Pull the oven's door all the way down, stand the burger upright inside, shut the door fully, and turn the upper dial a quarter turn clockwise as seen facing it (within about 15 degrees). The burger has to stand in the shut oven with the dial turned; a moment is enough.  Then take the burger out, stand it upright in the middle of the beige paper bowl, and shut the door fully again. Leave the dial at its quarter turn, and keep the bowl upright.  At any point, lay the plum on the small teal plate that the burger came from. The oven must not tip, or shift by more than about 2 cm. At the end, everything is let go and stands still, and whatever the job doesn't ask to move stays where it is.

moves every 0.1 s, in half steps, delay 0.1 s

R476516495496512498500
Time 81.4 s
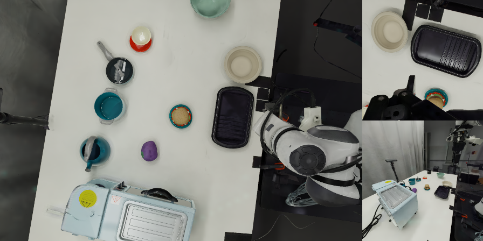C586 R570755265502596527510527404088e687687236

R451530492494524499500
R428544488489534499500
R412548485487540499500
R403548486486544496500
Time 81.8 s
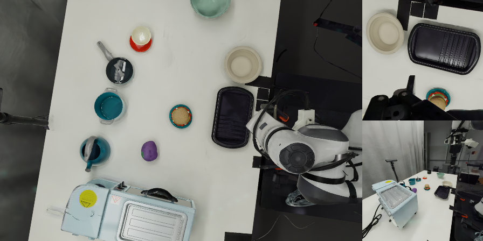C586 R564761263504597523499523403088e680684236

R399546486486544496500
R399544486486546496500
R399544486488546497500
R399544484488544497500
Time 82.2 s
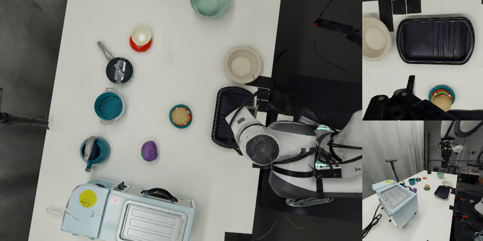C586 R552769262510598516478518404088e663678238

R398544483487544499500
R398544481486544498500
R399544484486544498500
R399544484486544498500
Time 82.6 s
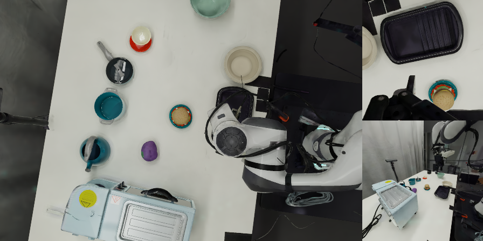C586 R540776260513599508459513410088e646677241

R399546484487546499500
R398546483487546499500
R398546481486546498500
R398546481486544498500
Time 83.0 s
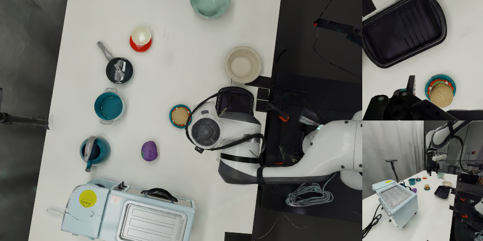C586 R527784258515599500441509420088e630678245

R398546483486544498500
R398546483486544498500
R398546483486544498500
R398546483485546500500
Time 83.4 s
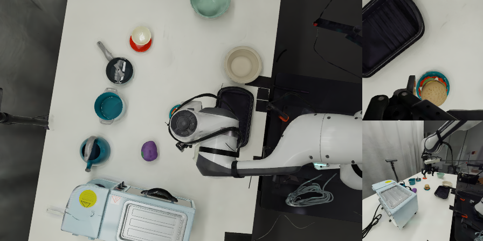C586 R515792256515598491425505434088e617683249

R399546484485546500500
R399544484487546499500
R399544486487544499500
R399544486486544498500
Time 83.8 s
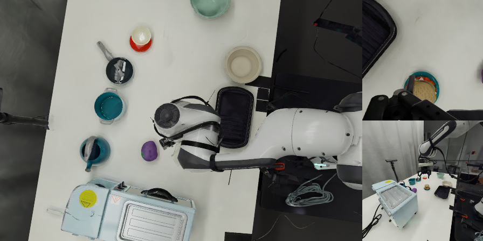C586 R503799253513598482413502451088e605689252

R397546485485544500500
R397546485486546498500
R402544487487542499500
R423532490489532499500
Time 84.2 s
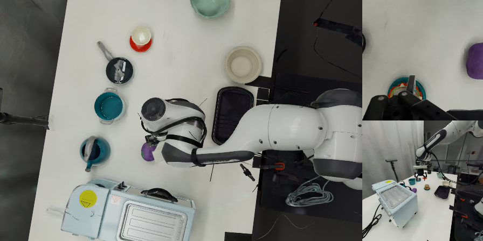C586 R490806251509596474405501470088e596696255

R431526492491528500500
R440520492492526498500
R444516492494524499500
R449514492494522499500
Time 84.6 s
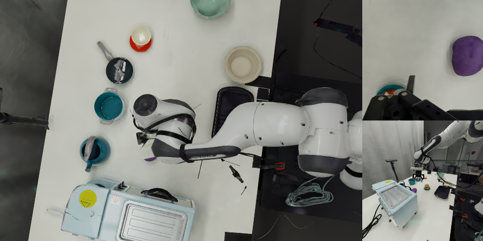C586 R484811251506595470402500480088e590702256

R455512492496520500500
R461510493496516500500
R465508495496514500500
R467506496496514500500
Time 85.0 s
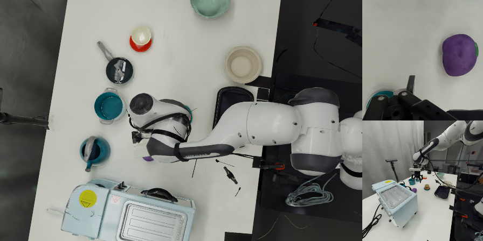C586 R479813250504595468401500487088e587705257

R467506496496514500500
R467506496496514500500
R473504496497510501500
R478500496497508501500
